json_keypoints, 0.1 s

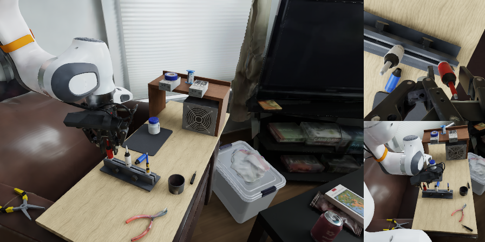R 458 2 302, 0 0 -100, -28 96 0, 40. Camera 45 -392 744, 81 29 -52, 36 -93 4
{"arm": {"points": [458.6, 2.3, 421.6, 466.6, -26.5, 301.5, 449.6, 31.2, 301.6]}}

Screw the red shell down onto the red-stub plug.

{"arm": {"points": [457.9, 2.6, 422.1, 466.3, -26.4, 302.1, 449.5, 31.5, 302.1]}}
